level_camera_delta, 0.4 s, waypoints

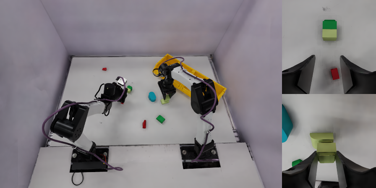R 180 880 509, -2 100 5, 96 1 28, 31. L -111 875 528, 42 52 74, 87 0 -49, 50. Camera 931, 1 86 51, 100 -1 0

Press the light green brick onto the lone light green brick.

R498503496498499499469 L520520526498501501501
